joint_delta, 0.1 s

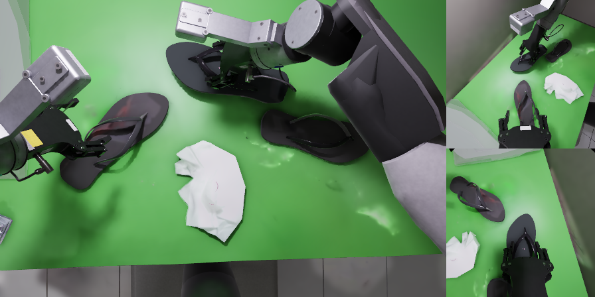R joints 40 18 -53 -65 -6 36 56, 478 -11 68, 10 44 -89, 97 -23 0, 59. L joints -25 71 53 -118 -50 47 -13, 357 199 151, 28 -36 -89, -79 -62 0, 70. Camera 302 32 689, 2 -9 -100, -1 -100 9

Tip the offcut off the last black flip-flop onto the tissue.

R447581495298495568503459
